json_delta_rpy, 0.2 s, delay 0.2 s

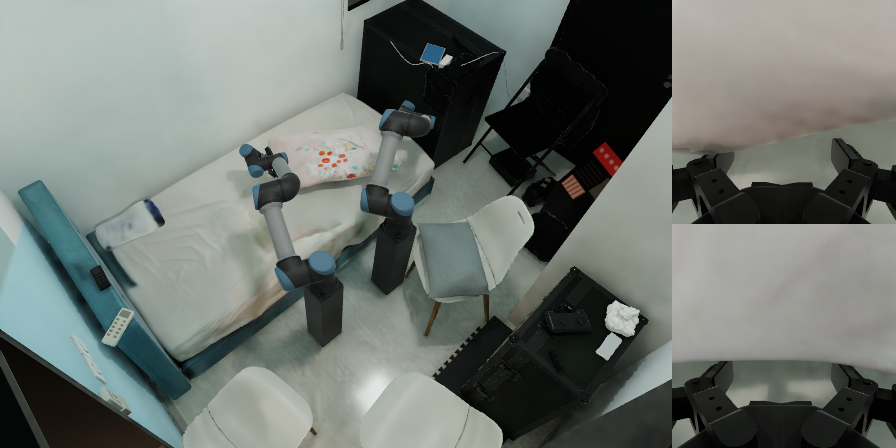R 562 -700 451, 9 53 -84, 94 -32 -10, 85. L 810 -56 461, -17 -50 -85, -96 29 3, 85. Camera -857 917 2775, 42 -36 -83, -65 -76 1

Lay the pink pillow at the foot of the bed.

{"right": {"position": {"x": -0.4, "y": -1.6, "z": 0.5}, "rotation": {"roll": -0.1, "pitch": 0.0, "yaw": 0.1}}}
